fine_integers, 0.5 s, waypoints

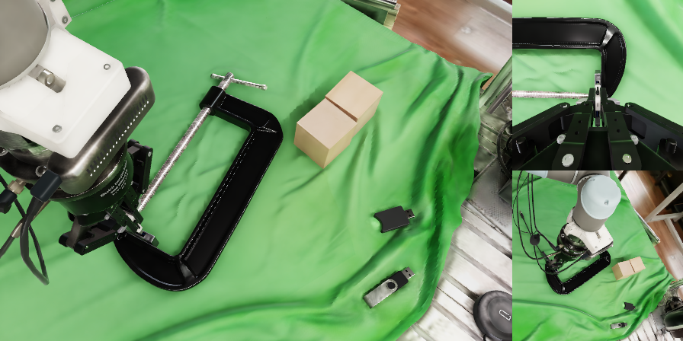R 600 -126 84, 2 2 -100, 26 -97 -2, 8. Camera 828 -164 563, -30 34 -89, 75 66 0
59971,-12585,8379,-30942,-4012,-285,795

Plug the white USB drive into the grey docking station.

59938,-12510,7140,-30924,-4012,-224,0
